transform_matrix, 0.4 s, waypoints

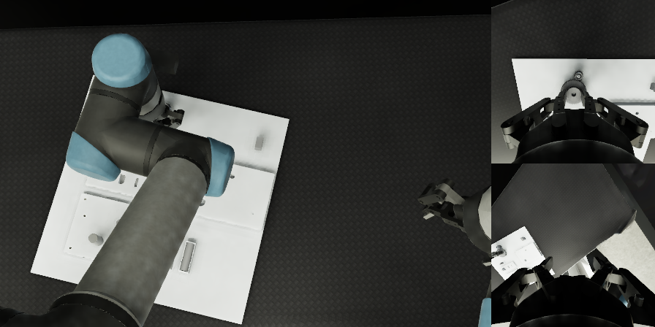R 331 -244 318, -1 2 -100, -67 -74 -1, 85. L 588 189 43, 0 0 -100, -28 -96 0, 31. Camera 246 34 1099, 24 -1 -97, -5 -100 0
right matrix: 0.743 -0.670 -0.005 0.331 -0.670 -0.742 0.023 -0.244 -0.019 -0.014 -1.000 0.318; gripper: 0.085
left matrix: 0.961 -0.276 0.005 0.588 -0.276 -0.961 0.002 0.189 0.004 -0.004 -1.000 0.043; gripper: 0.031

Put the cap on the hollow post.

left matrix: 0.961 -0.276 0.004 0.588 -0.276 -0.961 0.002 0.189 0.003 -0.003 -1.000 0.038; gripper: 0.000
